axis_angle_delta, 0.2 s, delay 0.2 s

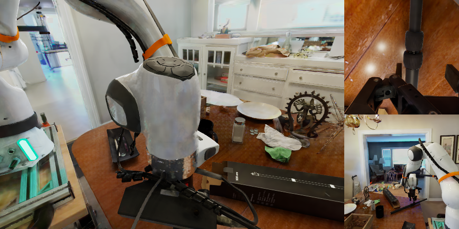R 260 -491 68, -2 2 -100, -67 75 3, 65. Camera 134 -689 454, 51 73 -46, 80 -59 -6

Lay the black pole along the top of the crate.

position: 0.3 -1.2 -1.1; rotation: -0.59 -0.53 0.61 1.6; gripper: 6.4
